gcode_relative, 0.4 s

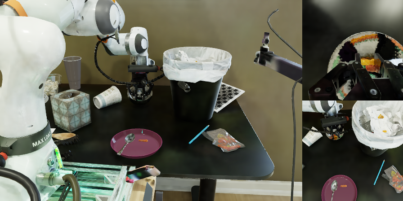R 689 -161 21, -26 -4 -97, -27 96 3, 31. Camera -532 -370 562, 91 11 -40, 13 -99 0

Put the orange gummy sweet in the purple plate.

G91 G1 X-0.5 Y-0.3 Z-2.5 A-0.2 B0.1 C-0.1 S21.6
